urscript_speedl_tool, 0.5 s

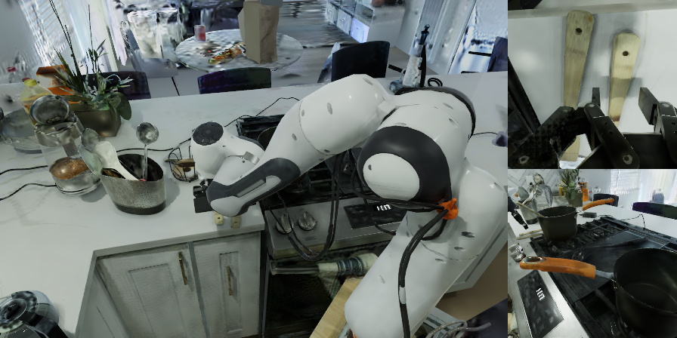R -108 707 716, -2 94 33, -99 3 -13, 41. Camera 758, 0 63 78, 100 0 0

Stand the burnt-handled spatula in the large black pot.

speedl(in_tool([0.004, 0.000, 0.036, -0.01, 0.01, -0.01]), a=5)
rq_move(127)
